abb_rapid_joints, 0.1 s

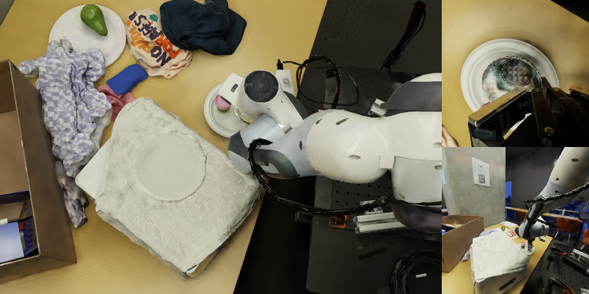R joints 36 51 -35 -122 57 160 -63, 529 -86 60, 5 -16 -99, -35 92 -16, 7. Camera 513 372 1274, 6 -29 -96, -98 -19 0
MoveAbsJ [36.3,51.3,-34.7,-122.3,56.9,160.1,-62.8], vmax, fine, tool0;
g_MoveTo 6.8;

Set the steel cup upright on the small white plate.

MoveAbsJ [35.9,51.9,-34.8,-121.7,57.6,160.3,-63.4], vmax, fine, tool0;
g_MoveTo 0.1;
